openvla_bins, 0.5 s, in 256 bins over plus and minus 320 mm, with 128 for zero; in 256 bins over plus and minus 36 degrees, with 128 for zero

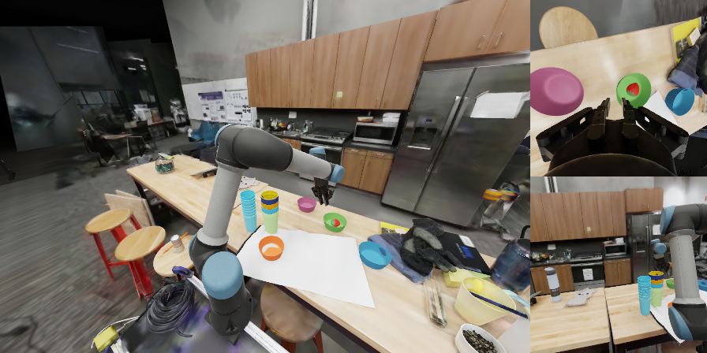R 327 141 939, 20 95 24, 58 8 -81, 25. Camera 678, -5 -90 -44

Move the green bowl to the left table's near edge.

131 139 131 128 128 128 74
